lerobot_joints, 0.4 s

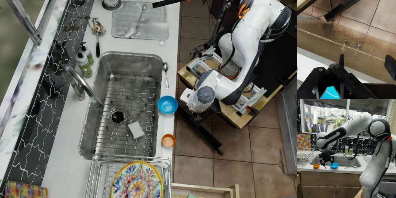R joints -5 -12 17 -132 -4 109 43, 418 65 335, -19 -16 -97, 50 84 -24, 67. Camera 951 300 1492, -31 -34 -89, -75 66 0
{"j1.pos": -5.3, "j2.pos": -11.8, "j3.pos": 17.1, "j4.pos": -131.9, "j5.pos": -3.8, "j6.pos": 109.2, "j7.pos": 43.5, "grip.pos": 77}

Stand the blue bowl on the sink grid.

{"j1.pos": -9.5, "j2.pos": 0.6, "j3.pos": 15.3, "j4.pos": -116.9, "j5.pos": -7.9, "j6.pos": 102.6, "j7.pos": 60.7, "grip.pos": 56}
